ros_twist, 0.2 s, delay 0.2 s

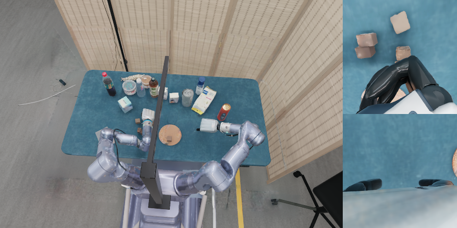R 369 -230 107, 0 0 -100, 5 100 0, 61, tips -13 89 124, -24 139 140, -27 79 87, -39 82 70, -56 79 65. L 426 148 55, 0 0 -100, 100 -10 0, 40, tips 9 95 116, 28 131 139, 30 80 88, 41 82 68, 57 79 64. Camera -170 -46 1295, 47 3 -88, 10 -100 2

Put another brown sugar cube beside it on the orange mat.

right_twist: {linear: {x: 0.000, y: 0.000, z: 0.000}, angular: {x: 0.00, y: 0.00, z: 0.00}}
right_gripper: {position: 0.067}
right_thumb: {thumb_x: 0.000, thumb_y: 0.000, thumb_z: 0.000}
right_index: {index_x: 0.000, index_y: 0.000, index_z: 0.000}
right_middle: {middle_x: 0.000, middle_y: 0.000, middle_z: 0.000}
right_ring: {ring_x: 0.000, ring_y: 0.000, ring_z: 0.000}
right_little: {little_x: 0.000, little_y: 0.000, little_z: 0.000}
left_twist: {linear: {x: 0.001, y: -0.057, z: -0.070}, angular: {x: 0.00, y: 0.00, z: 0.00}}
left_gripper: {position: 0.047}
left_thumb: {thumb_x: 0.000, thumb_y: 0.000, thumb_z: 0.000}
left_index: {index_x: 0.000, index_y: 0.000, index_z: 0.000}
left_middle: {middle_x: 0.000, middle_y: 0.000, middle_z: 0.000}
left_ring: {ring_x: 0.000, ring_y: 0.000, ring_z: 0.000}
left_little: {little_x: 0.000, little_y: 0.000, little_z: 0.000}
